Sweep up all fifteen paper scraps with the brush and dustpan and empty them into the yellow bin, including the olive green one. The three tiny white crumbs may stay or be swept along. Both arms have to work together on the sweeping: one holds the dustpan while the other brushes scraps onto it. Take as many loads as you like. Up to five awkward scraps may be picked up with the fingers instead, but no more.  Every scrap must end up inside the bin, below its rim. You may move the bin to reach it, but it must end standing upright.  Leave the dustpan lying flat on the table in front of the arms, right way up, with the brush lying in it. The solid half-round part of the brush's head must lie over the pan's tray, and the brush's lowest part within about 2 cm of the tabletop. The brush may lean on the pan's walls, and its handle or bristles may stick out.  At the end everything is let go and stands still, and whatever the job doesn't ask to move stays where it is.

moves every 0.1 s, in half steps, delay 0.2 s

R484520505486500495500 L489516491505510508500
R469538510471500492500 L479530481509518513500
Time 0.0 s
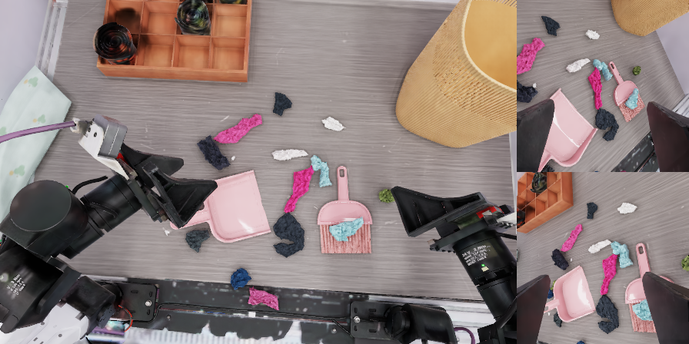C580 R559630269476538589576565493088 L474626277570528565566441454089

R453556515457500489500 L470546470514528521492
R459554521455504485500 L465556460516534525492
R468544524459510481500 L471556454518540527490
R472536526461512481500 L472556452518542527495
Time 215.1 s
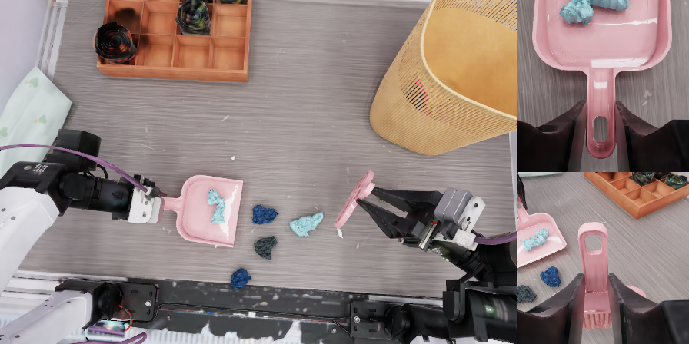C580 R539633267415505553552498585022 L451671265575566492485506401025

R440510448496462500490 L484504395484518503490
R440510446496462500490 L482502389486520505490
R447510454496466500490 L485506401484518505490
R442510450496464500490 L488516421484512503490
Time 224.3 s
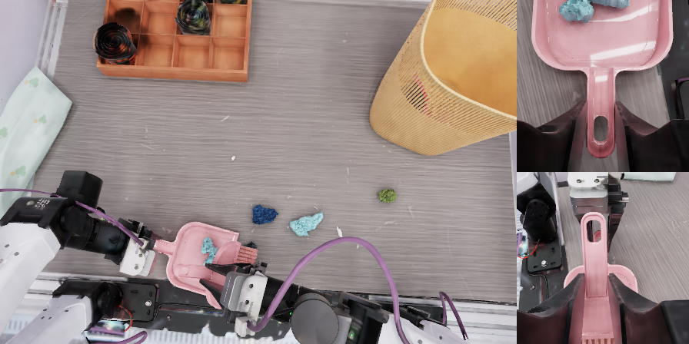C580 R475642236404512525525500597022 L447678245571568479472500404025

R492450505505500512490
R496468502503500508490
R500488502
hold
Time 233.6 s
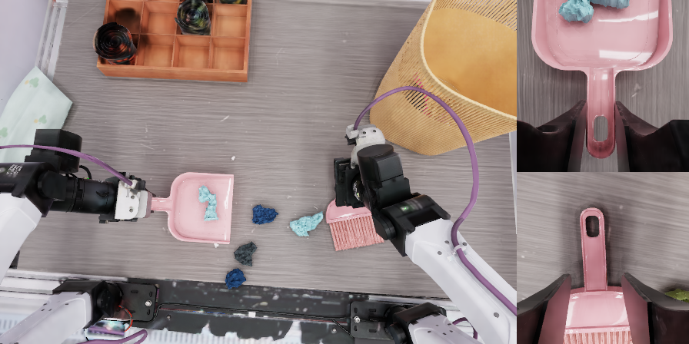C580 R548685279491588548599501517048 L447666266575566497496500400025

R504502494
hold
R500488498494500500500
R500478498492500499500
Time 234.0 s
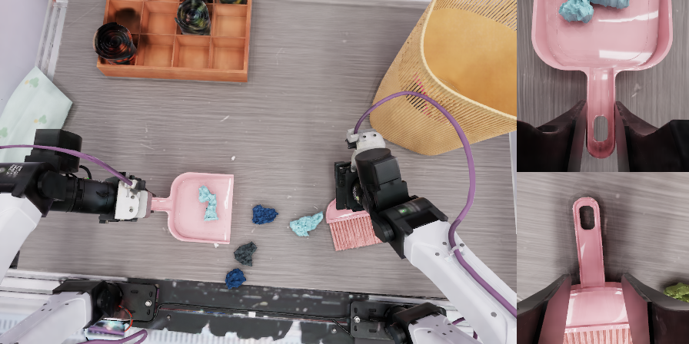C580 R549686278493588547599500515048 L447666266575566497496500400025

R500472500490500499500
R497464508492500501500
R495464510494498500500
R496470506478498500500
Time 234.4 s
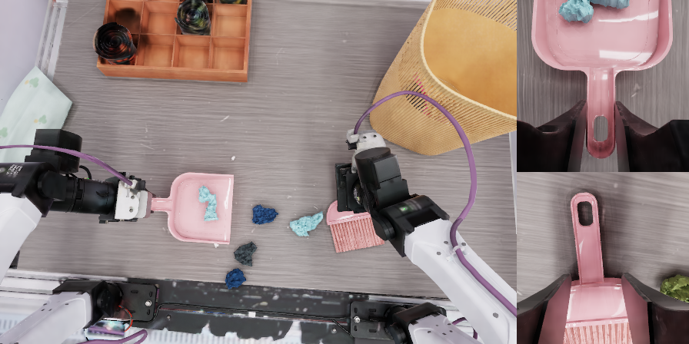C580 R550684277494590543599499515048 L447666266575566497496500400025

R496474502464500497500
R496480502452500495500
R499490492441498494500
R506496477437500494500
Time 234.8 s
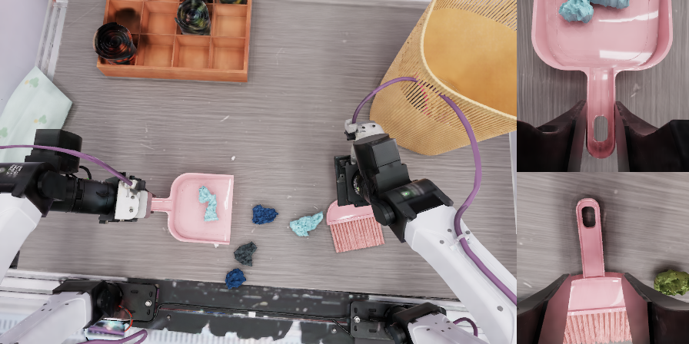C580 R548680280496594534599498516048 L447666266575566497496500400025

R508496471433500495500
R506494470433498495500
R506490470433498495500
R506488468433498495500
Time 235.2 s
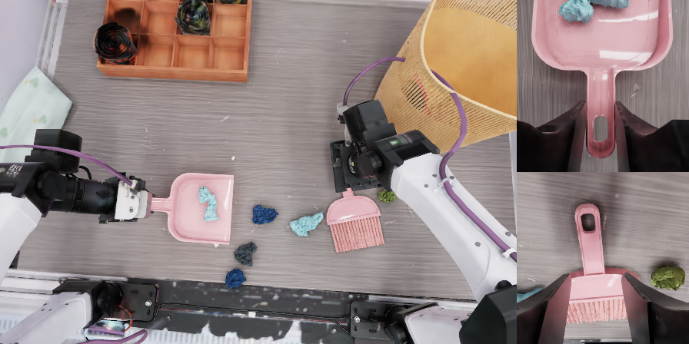C580 R548681280501600507599498514048 L447666266575566497496500400025

R508486465431498495500
R508484465448498498500
R508484467462498501500
R508480465476498504500
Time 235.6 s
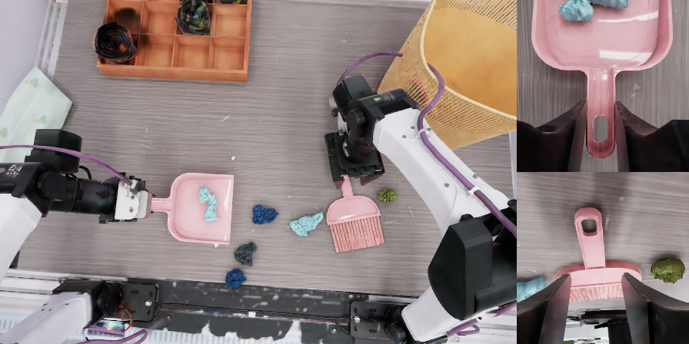C580 R548682281506598482599497515048 L447666266575566497496500400025

R506480477484498505500
R503484488488498505500
R503484492490498507500
R502486494492500505500
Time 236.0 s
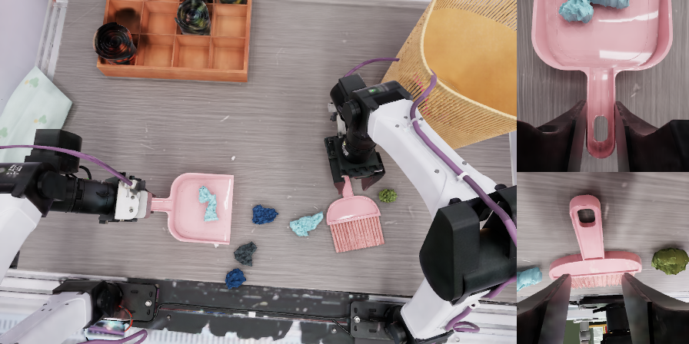C580 R549681277507597475599497515048 L447666266575566497496500400025

R500494494494500504500
R500498494
R498502496
hold
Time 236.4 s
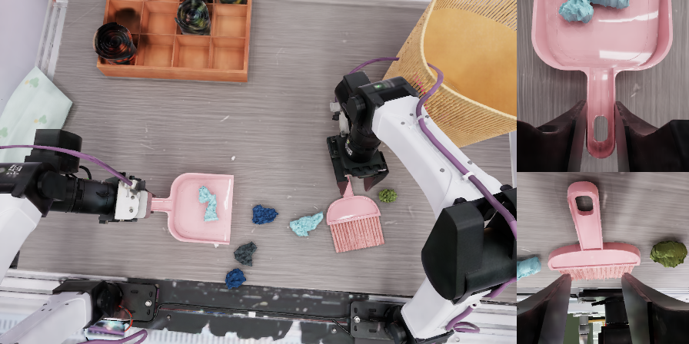C580 R549679276504596473599500515048 L447666266575566497496500400025

R500504502
R500504502
R500504502
hold
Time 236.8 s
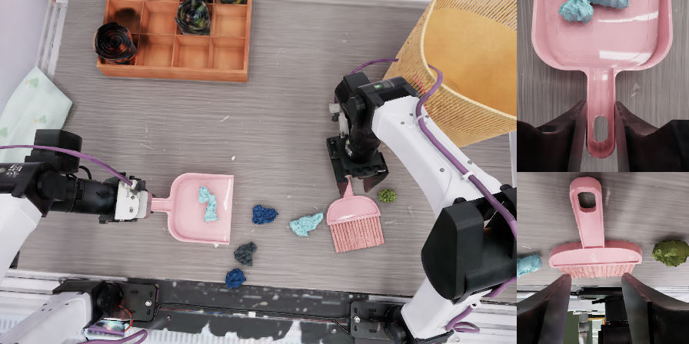C580 R549679276504596472599500516048 L447666266575566497496500400025

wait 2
R498506506500498498500
R495510508
R495512510
R497512510502496500494
R495512510504496500494
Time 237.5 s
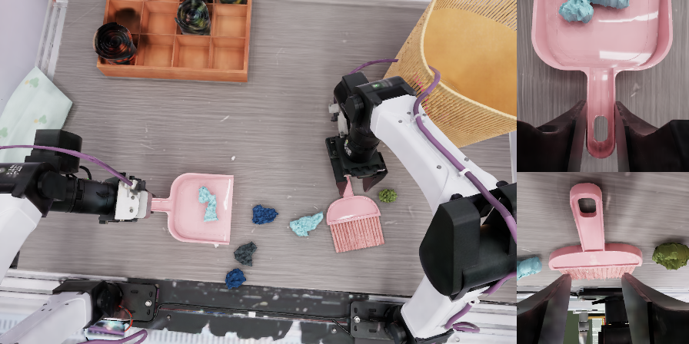C580 R549680277504595470599500516048 L447666266575566497496500400025

R495512512504496500495
R495516510
R495518508
R495516508
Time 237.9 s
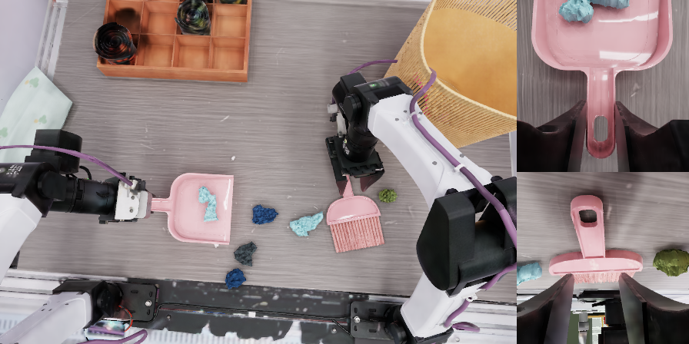C580 R549682277504595470599500516043 L447666266575566497496500400025

R496518506
R496520504
R496520502
R498522498
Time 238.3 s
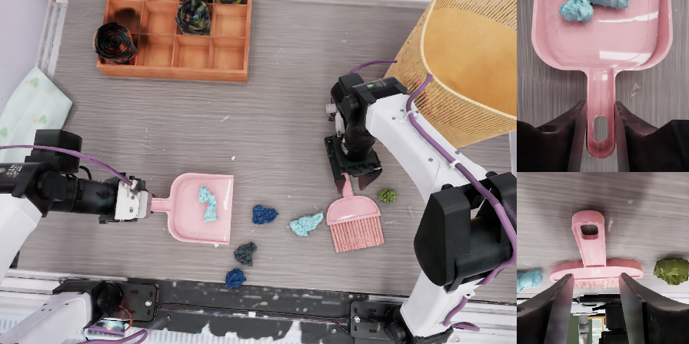C580 R548684278504596471599501516043 L447666266575566497496500400025

R500524494
R499522492
R501526490
R501528488
